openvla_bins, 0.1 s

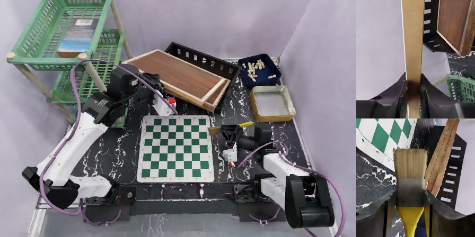R 200 58 958, -84 -17 52, -25 -73 -64, 37. L -71 -134 749, 64 -33 69, -23 77 59, 14. Camera 948, -2 -50 -86

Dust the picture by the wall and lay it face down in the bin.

128 128 128 128 128 128 0 128 130 132 129 129 127 0
